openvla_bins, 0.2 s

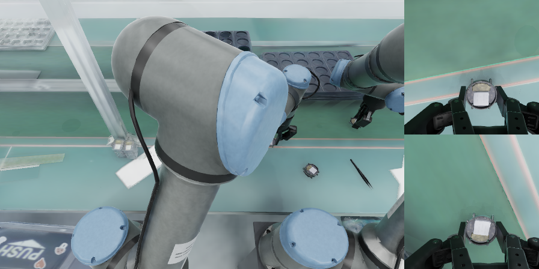R 586 -49 940, 1 55 83, -46 74 -49, 42. L 246 21 898, 1 56 83, 98 17 -12, 43. Camera 795, -1 -56 -83

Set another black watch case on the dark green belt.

128 128 128 128 128 128 73 132 122 133 128 117 110 73
